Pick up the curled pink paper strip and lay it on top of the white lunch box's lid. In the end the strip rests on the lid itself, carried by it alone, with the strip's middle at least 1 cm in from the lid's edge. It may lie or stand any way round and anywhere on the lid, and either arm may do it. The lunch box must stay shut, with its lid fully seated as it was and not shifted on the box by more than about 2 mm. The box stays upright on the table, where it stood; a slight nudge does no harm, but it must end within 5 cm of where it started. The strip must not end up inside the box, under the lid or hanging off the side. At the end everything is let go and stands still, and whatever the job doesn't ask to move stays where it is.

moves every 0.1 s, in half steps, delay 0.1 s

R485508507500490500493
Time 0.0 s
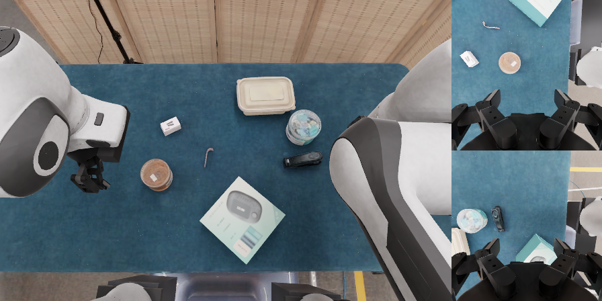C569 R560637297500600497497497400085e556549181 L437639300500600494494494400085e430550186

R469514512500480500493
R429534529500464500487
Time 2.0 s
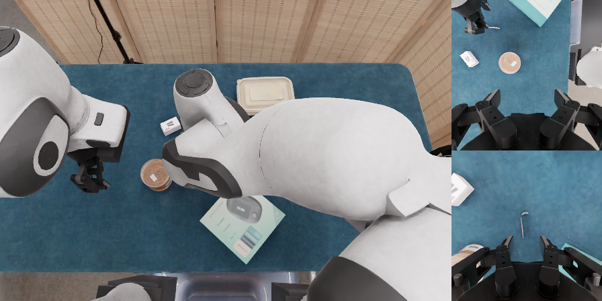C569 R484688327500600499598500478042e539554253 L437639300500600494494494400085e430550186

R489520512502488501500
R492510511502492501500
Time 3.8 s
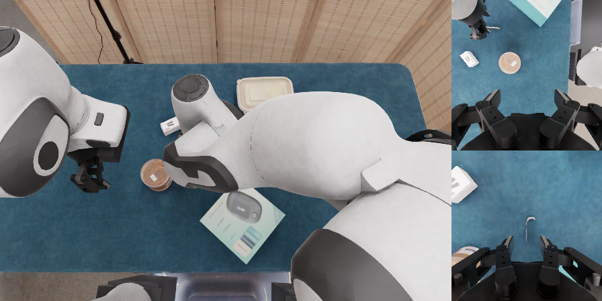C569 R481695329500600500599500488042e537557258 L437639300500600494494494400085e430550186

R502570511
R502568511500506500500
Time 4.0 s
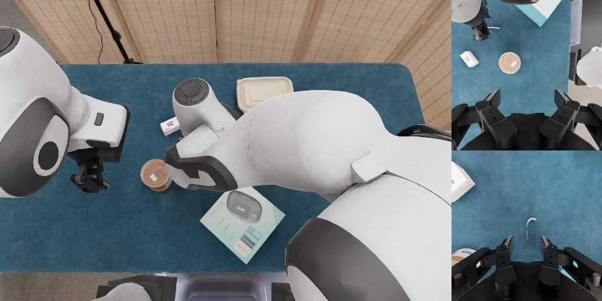C569 R481699329500600500599500489042e536559261 L437639300500600494494494400085e430550186

R502552511500506500500
R500536510501506498500
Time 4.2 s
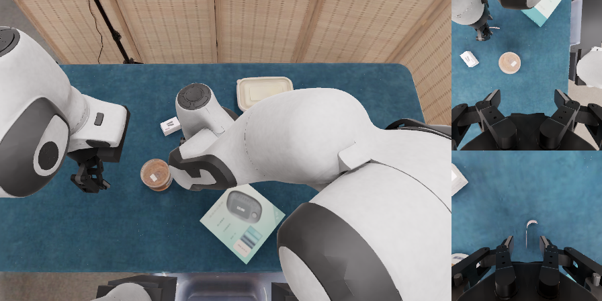C569 R482704329499600499599500489042e535562264 L437639300500600494494494400085e430550186

R498518509501506498500
R500508507501506498500
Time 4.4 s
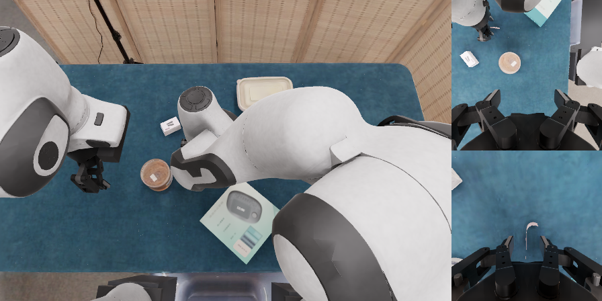C569 R482707330499600499599501489042e535563265 L437639300500600494494494400085e430550186

R500502507501506498500
R501500506501506498500
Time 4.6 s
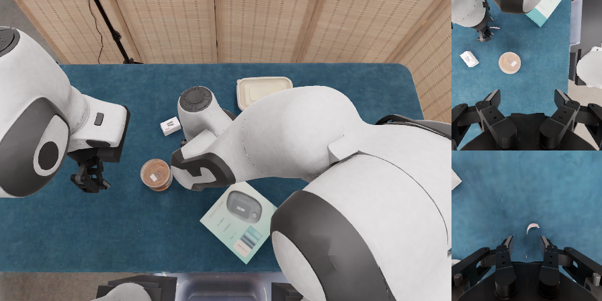C569 R481707330499600499599501489042e534564266 L437639300500600494494494400085e430550186

R502500504501506498460
R503502502501506498460
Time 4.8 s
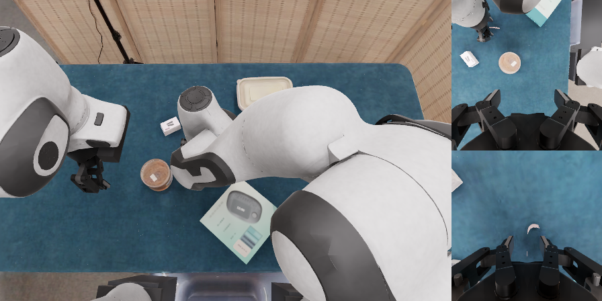C569 R481707330499600499599501489042e534564266 L437639300500600494494494400085e430550186

R502502501501506498460
R502502501501504498469
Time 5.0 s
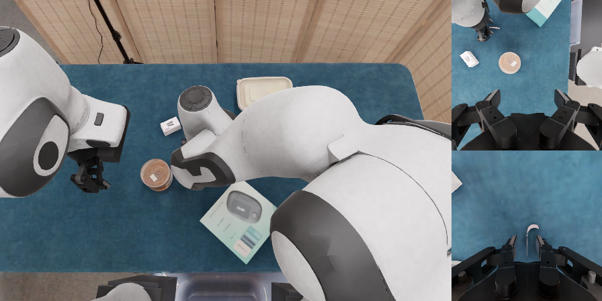C569 R482707330499600499599501488026e534564266 L437639300500600494494494400085e430550186

R500500500501502498478
R500500500501500498487
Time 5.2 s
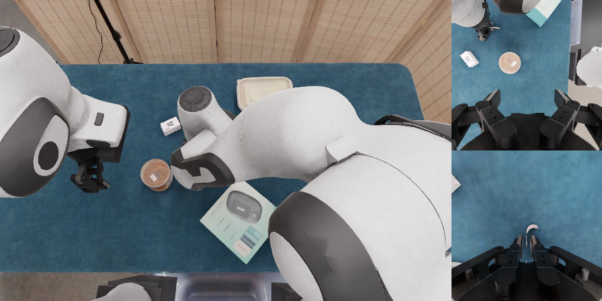C569 R482707330500600499599500487008e534564266 L437639300500600494494494400085e430550186

hold
hold
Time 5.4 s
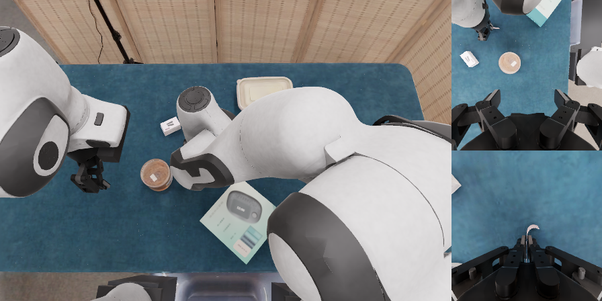C569 R482707331500600500599500487003e534564266 L437639300500600494494494400085e430550186

R500490500
R500480500
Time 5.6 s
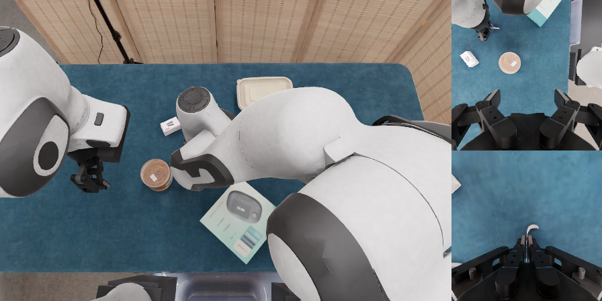C569 R481707331500600500599500487003e534564266 L437639300500600494494494400085e430550186

R501452498
R501426498
R507396498
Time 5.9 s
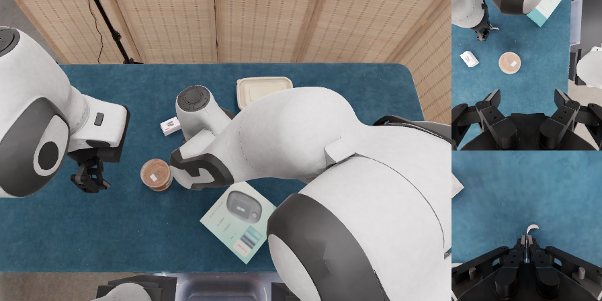C569 R481706332500600501599500487003e534563265 L437639300500600494494494400085e430550186

R511376496
R515386493
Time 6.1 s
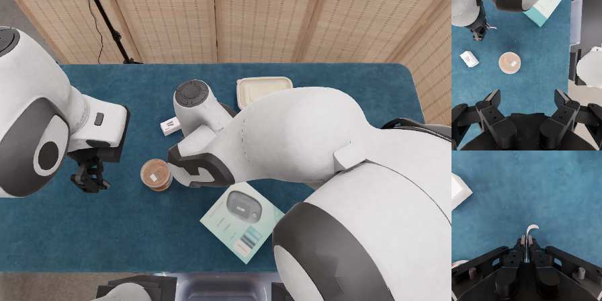C569 R481700333500600502599500486003e535561262 L437639300500600494494494400085e430550186

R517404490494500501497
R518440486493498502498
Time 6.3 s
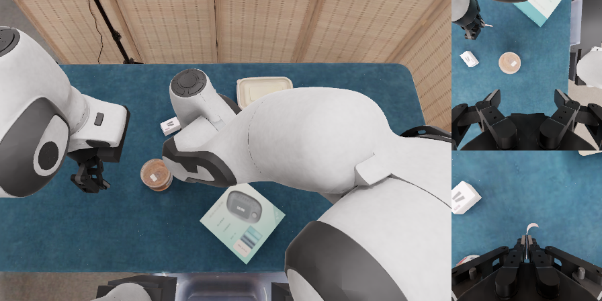C569 R481692334501600503599500485002e536558259 L437639300500600494494494400085e430550186

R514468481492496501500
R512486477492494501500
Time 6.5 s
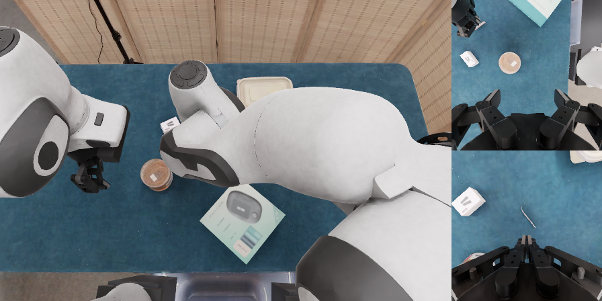C569 R481688335500600504599500484001e538556256 L437639300500600494494494400085e430550186

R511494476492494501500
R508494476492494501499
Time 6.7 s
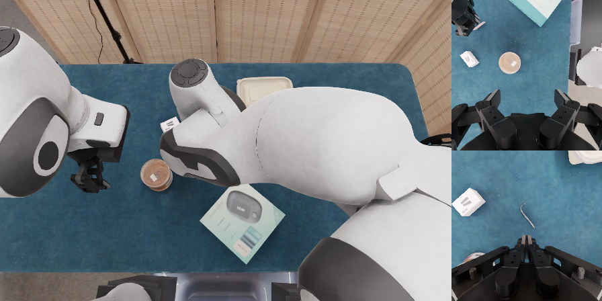C569 R482687335501600504599500484001e538556256 L437639300500600494494494400085e430550186

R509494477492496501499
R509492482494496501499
